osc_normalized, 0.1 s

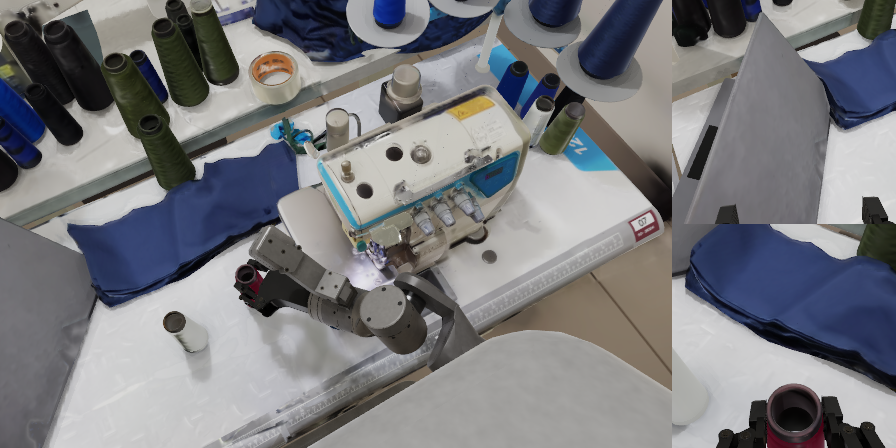R 410 48 118, 70 52 -50, 60 -80 0, 32. L 354 438 310, 73 -31 -61, -38 -93 2, 72. Camera 123 49 882, 36 -18 -91, -45 -89 0

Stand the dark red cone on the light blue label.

[-0.081, -0.010, 0.015, 0.000, 0.002, 0.008, 0.44, 0.000, 0.000, 0.000, 0.000, 0.000, 0.000, -1.00]
